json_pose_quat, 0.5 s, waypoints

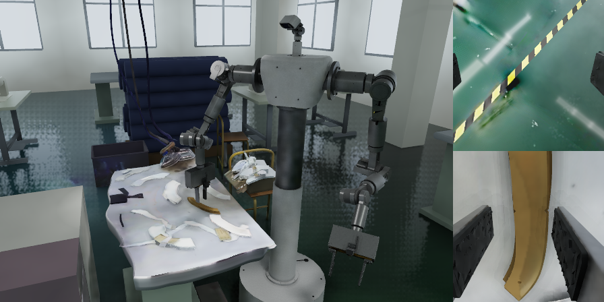R 333 -341 50, 0 0 -100, 97 -24 0, 41. L 538 420 26, 71 -1 -70, 0 -100 1, 94. Base. Head -50 50. Camera 1617 550 877, -81 -47 -34, -50 87 0
{"right": {"position": [0.333, -0.341, 0.050], "rotation": [0.000, -0.786, -0.618, -0.002], "gripper": 0.041}, "left": {"position": [0.538, 0.420, 0.026], "rotation": [0.003, 0.923, 0.000, 0.384], "gripper": 0.094}, "base": [0.000, 0.000, 0.000], "head": [-0.871, 0.872]}

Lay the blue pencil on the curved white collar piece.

{"right": {"position": [0.261, -0.393, 0.073], "rotation": [0.000, -0.890, -0.456, -0.001], "gripper": 0.040}, "left": {"position": [0.538, 0.419, 0.025], "rotation": [0.004, 0.923, 0.000, 0.384]}, "base": [0.000, 0.000, 0.004], "head": [-0.867, 0.872]}
